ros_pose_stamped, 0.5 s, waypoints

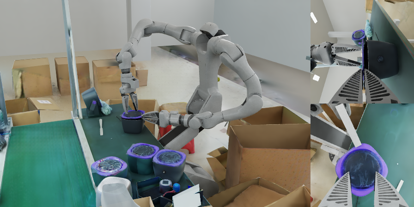R 465 -109 133, -7 16 -98, 93 38 0, 69. L 412 -23 117, 75 -66 -6, -5 4 -100, 4. Camera 944 1695 858, -31 -89 -34, -94 33 0
right_pose: {position: {x: 0.4653, y: -0.1091, z: 0.1331}, orientation: {x: -0.556, y: -0.827, z: -0.048, w: 0.073}}
right_gripper: {position: 0.0686}
left_pose: {position: {x: 0.4115, y: -0.0227, z: 0.1165}, orientation: {x: -0.301, y: 0.664, z: -0.624, w: 0.281}}
left_gripper: {position: 0.0040}

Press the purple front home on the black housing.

right_pose: {position: {x: 0.4651, y: -0.1089, z: 0.1294}, orientation: {x: -0.556, y: -0.826, z: -0.048, w: 0.073}}
right_gripper: {position: 0.0700}
left_pose: {position: {x: 0.4116, y: -0.0226, z: 0.1164}, orientation: {x: -0.300, y: 0.664, z: -0.624, w: 0.281}}
left_gripper: {position: 0.0000}
